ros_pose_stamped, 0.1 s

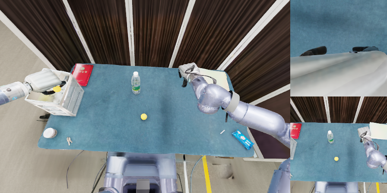R 533 -180 278, -1 3 -100, 99 14 -1, 54, tips -3 88 122, -14 132 142, -18 79 85, -37 77 79, -49 76 65. L 419 466 277, 1 0 -100, 84 -54 1, 30, tips 11 91 115, 32 119 141, 28 79 84, 40 80 69, 58 77 63. Camera 150 15 794, 46 0 -89, 8 -100 4
right_pose: {position: {x: 0.5327, y: -0.1800, z: 0.2776}, orientation: {x: -0.656, y: -0.755, z: -0.007, w: 0.014}}
right_gripper: {position: 0.0544}
right_thumb: {thumb_x: -0.0029, thumb_y: 0.0882, thumb_z: 0.1222}
right_index: {index_x: -0.0142, index_y: 0.1325, index_z: 0.1424}
right_middle: {middle_x: -0.0184, middle_y: 0.0791, middle_z: 0.0853}
right_ring: {ring_x: -0.0369, ring_y: 0.0770, ring_z: 0.0790}
right_little: {little_x: -0.0486, little_y: 0.0758, little_z: 0.0650}
left_pose: {position: {x: 0.4186, y: 0.4657, z: 0.2767}, orientation: {x: 0.878, y: 0.478, z: 0.003, w: 0.003}}
left_gripper: {position: 0.0299}
left_thumb: {thumb_x: 0.0114, thumb_y: 0.0907, thumb_z: 0.1148}
left_index: {index_x: 0.0319, index_y: 0.1189, index_z: 0.1406}
left_middle: {middle_x: 0.0276, middle_y: 0.0791, middle_z: 0.0836}
left_ring: {ring_x: 0.0398, ring_y: 0.0796, ring_z: 0.0688}
left_little: {little_x: 0.0581, little_y: 0.0771, little_z: 0.0633}

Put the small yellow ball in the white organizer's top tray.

right_pose: {position: {x: 0.5328, y: -0.1801, z: 0.2776}, orientation: {x: -0.656, y: -0.755, z: -0.007, w: 0.014}}
right_gripper: {position: 0.0597}
right_thumb: {thumb_x: -0.0027, thumb_y: 0.0887, thumb_z: 0.1214}
right_index: {index_x: -0.0143, index_y: 0.1317, index_z: 0.1424}
right_middle: {middle_x: -0.0184, middle_y: 0.0791, middle_z: 0.0852}
left_pose: {position: {x: 0.4139, y: 0.4942, z: 0.2725}, orientation: {x: 0.875, y: 0.485, z: 0.002, w: 0.003}}
left_gripper: {position: 0.0000}
left_thumb: {thumb_x: 0.0115, thumb_y: 0.0906, thumb_z: 0.1152}
left_index: {index_x: 0.0319, index_y: 0.1188, index_z: 0.1406}
